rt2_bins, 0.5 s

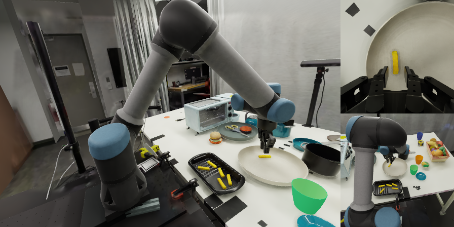R 632 -109 63, -1 0 -100, -64 -76 1, 30. Camera 9 -432 478, 41 86 -30, 87 -47 -14

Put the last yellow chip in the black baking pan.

0 132 127 107 128 128 136 166
